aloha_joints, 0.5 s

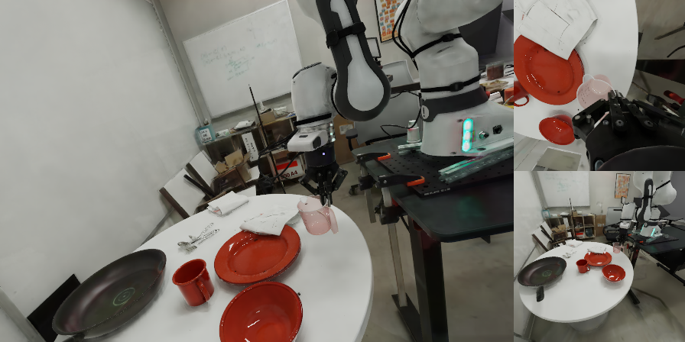R joints 6 20 7 -164 14 190 -100, 348 64 123, 9 3 -100, -98 -16 -10, 4. Camera 381 672 455, 18 -94 -30, -95 -9 -31
[0.112, 0.347, 0.114, -2.859, 0.236, 3.308, -1.742, 0.04]

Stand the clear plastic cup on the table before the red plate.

[0.112, 0.436, 0.158, -2.949, 0.231, 3.511, -1.695, 0.00]
